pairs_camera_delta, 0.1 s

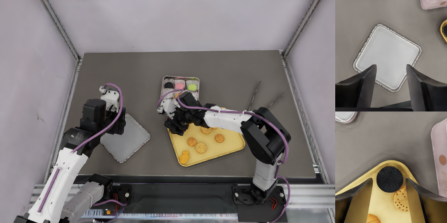R 30 66 1025, -59 21 78, 29 -85 45, 53. L -192 37 872, 22 -31 92, 97 20 -16, 50. Camera 965, -4 -49 -87

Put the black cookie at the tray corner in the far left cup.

R: position x=+2 y=+6 z=+11 rotation rx=-1.0 ry=+1.4 rz=+0.4 grip=-1 | L: position x=+0 y=+0 z=+0 rotation rx=-0.1 ry=+0.0 rz=+0.0 grip=+1
